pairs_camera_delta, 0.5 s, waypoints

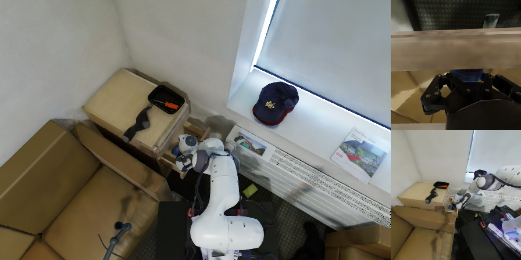R -102 170 1782, -22 31 93, -55 75 -38, 76. Camera 1365, 0 -46 -89

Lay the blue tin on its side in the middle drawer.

position x=+1 y=+1 z=+0 rotation rx=-0.1 ry=+0.0 rz=+0.1 grip=+14
